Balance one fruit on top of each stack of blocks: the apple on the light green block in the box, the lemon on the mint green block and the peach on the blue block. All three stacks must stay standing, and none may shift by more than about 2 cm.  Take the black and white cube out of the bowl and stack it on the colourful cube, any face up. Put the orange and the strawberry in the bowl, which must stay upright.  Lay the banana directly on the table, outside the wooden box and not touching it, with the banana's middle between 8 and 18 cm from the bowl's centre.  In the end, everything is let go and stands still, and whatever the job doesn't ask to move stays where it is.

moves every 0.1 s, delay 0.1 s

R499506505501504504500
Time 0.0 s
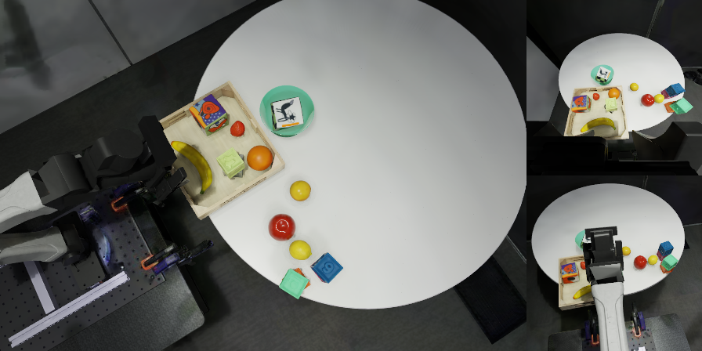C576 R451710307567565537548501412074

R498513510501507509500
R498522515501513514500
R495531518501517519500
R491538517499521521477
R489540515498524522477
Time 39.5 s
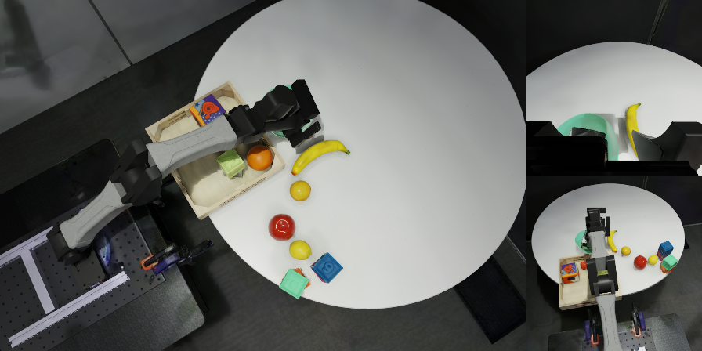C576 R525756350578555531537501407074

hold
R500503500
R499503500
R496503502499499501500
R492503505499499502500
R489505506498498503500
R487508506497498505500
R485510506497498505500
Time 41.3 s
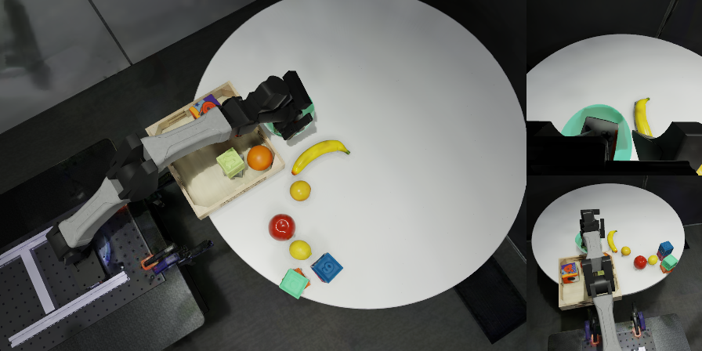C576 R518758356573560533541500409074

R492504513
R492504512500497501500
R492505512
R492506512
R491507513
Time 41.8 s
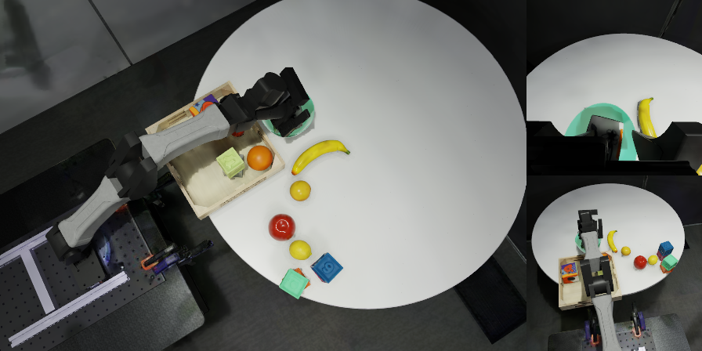C576 R517758358572560534543499410074

R492507512
R493506510
R494506508
R496507506
R496506506
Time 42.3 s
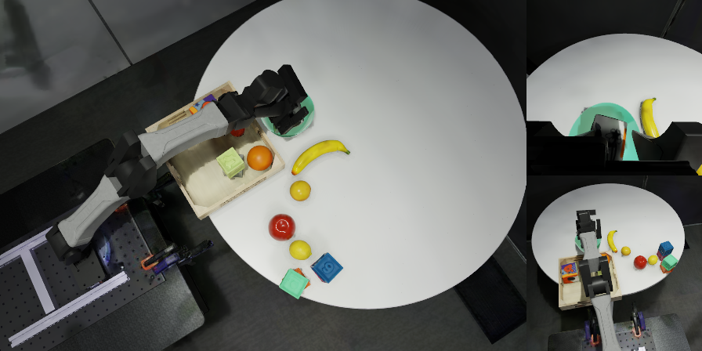C576 R516758359572560535544499410074

R495507506
R496507506
R496506505
R498506503
R499506501
R501506499
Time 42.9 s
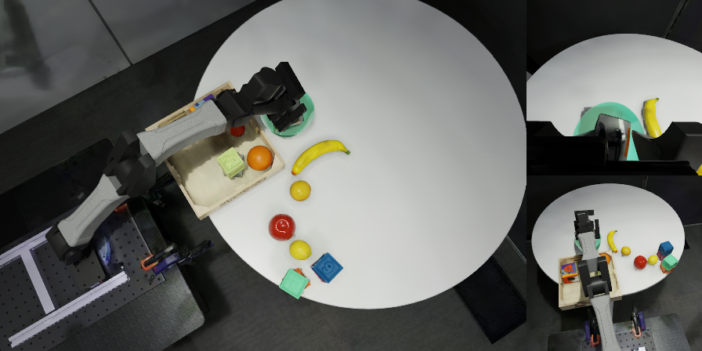C576 R514758361571560536545500411074

R501506498
R501506498
R501506498
R501506498
R501505498
R501505499
R500505499
R500504500
R500503500
R500502500
hold
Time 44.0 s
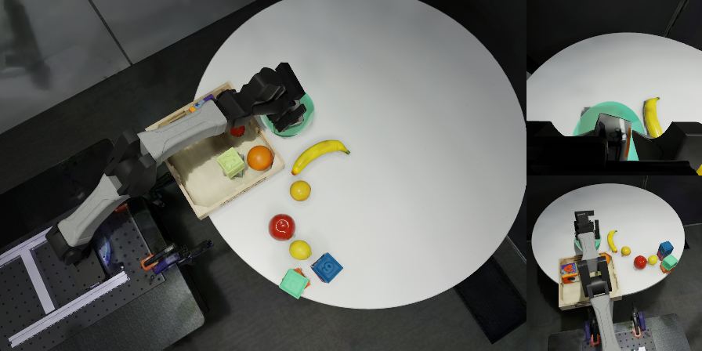C576 R514759361571561535545500411074

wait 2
R502483501501499497500
R503466502503499495500
R504454502504499493500
R504442503506499492500
R496443502507502494500
R488446501508505497500
R481457499508507500500
R479470498508509502500
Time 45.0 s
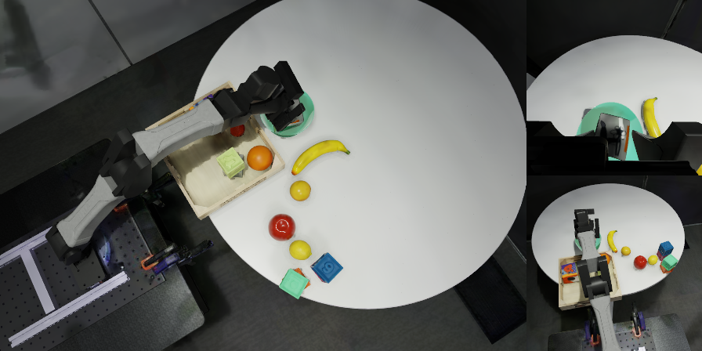C576 R513754361572560536543502410074

R483476500506507501500
R490484502504505500500
R497484502503503498500
R500484501502503498500
R500487500501502498500
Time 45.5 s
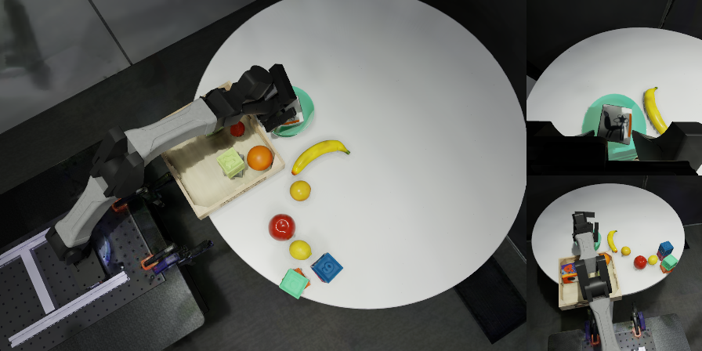C576 R507755360570563533537507408074

R500489500
R500491500
R500494500500501499500
R500495500
R500497500
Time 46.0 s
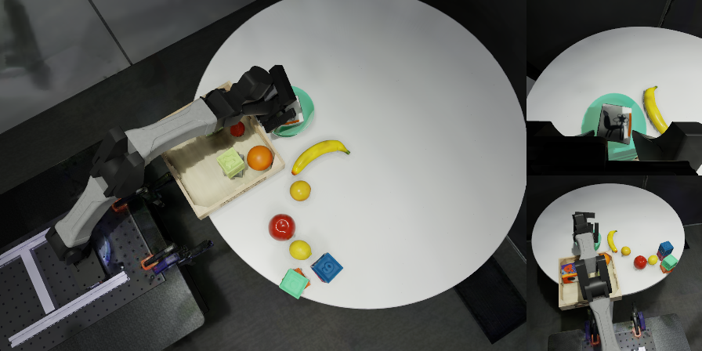C576 R507756360570563533537507407074

R500498500499501499500
R500498500
R500497500
R500497500
R500497500
R499496501
R499496501
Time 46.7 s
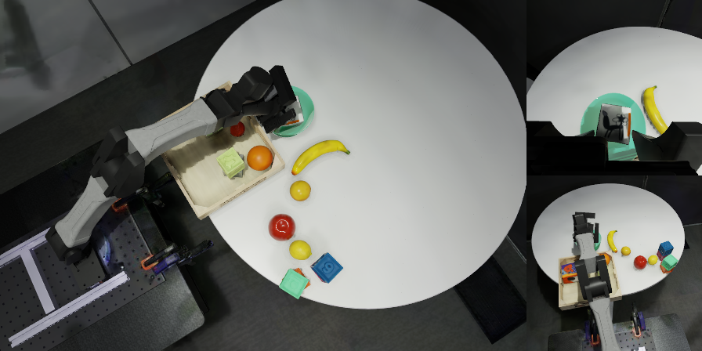C576 R507756360571563532536507407074

R499497501
R499497501
R500497500
R500497500
R500497500
R500497500
R500497500
R500497500
R500497500
R500497500
R500497500
R500498500
R500498500
R500498500
R500498500
R500498500
R500497500
R501497500
R501497500
R502497499502502501500
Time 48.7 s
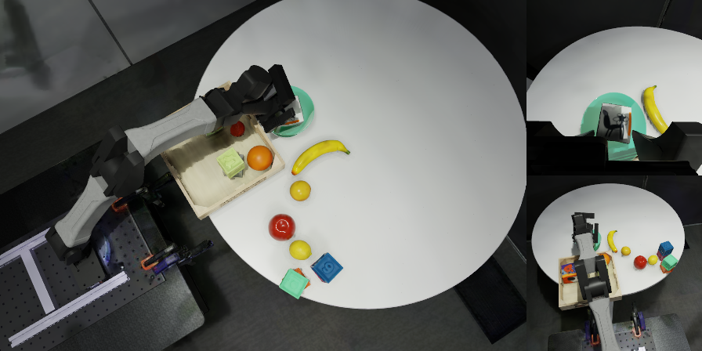C576 R507756360571563531536506407074

R503497498503503502500
R502499498504505504500
R501502498505506506500
R499506498505506508500
R499510497505506509500
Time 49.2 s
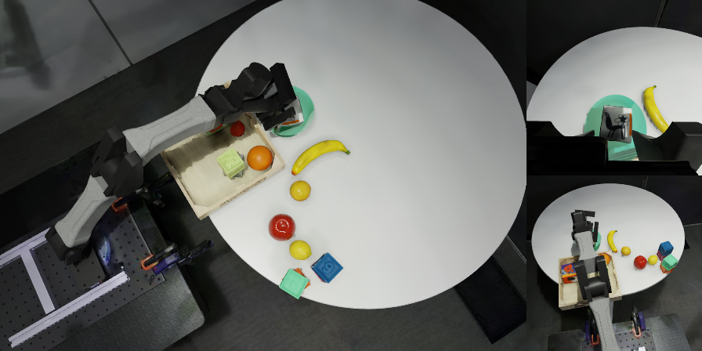C576 R507753361571563531532511406074

R499516496503505509500
R498522495502505509500
R498526494500503508500
R497528494499502507500
R498526495499501506500
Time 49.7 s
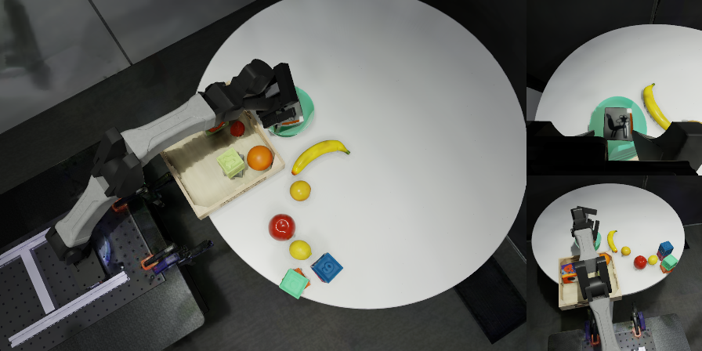C576 R507750361570564531526517405074

R500523496499501505500
R500520496499500504500
R500513497
R500503499
R500496502
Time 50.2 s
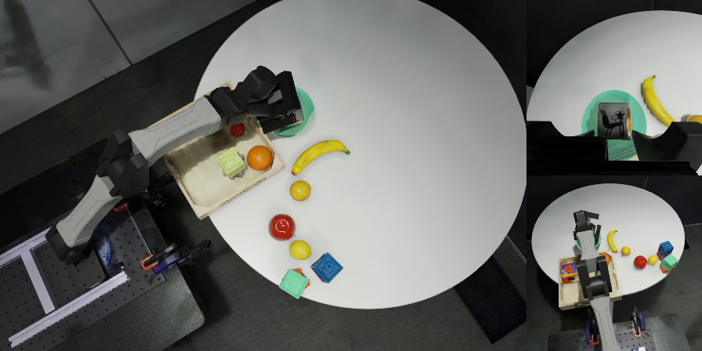C576 R507757359567569529524517404074

R500496502
R500496502
R501496502
R501496502
R501496502
R501496501
R501497501
R501497501
R501497501
R500497500
R500498500
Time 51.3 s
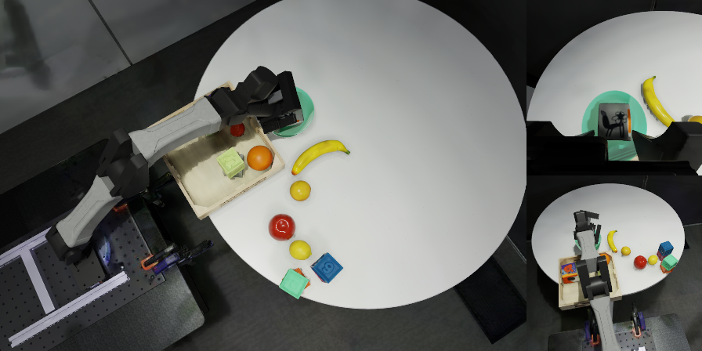C576 R507757360567568529524517405074

hold
R500498500
R500498499
R500498500
R499498500
R500497500
R500497500
R500496500
R500496500
R500499500
R501502500
R500504500
